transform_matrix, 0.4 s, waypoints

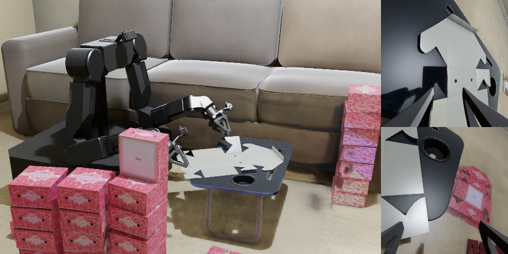R 444 -226 314, 80 1 -60, 29 -88 38, 99. L 509 143 326, 75 -19 -63, 38 -66 65, 39. Camera 992 -1665 1029, -32 88 -34, 94 34 0
right matrix: 0.526 0.290 0.800 0.444 0.474 -0.880 0.007 -0.226 0.706 0.375 -0.601 0.314; gripper: 0.099
left matrix: 0.543 0.378 0.750 0.509 0.727 -0.659 -0.194 0.143 0.421 0.651 -0.632 0.326; gripper: 0.039

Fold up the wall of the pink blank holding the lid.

left matrix: 0.545 0.375 0.750 0.540 0.721 -0.666 -0.191 0.137 0.428 0.645 -0.633 0.299; gripper: 0.040
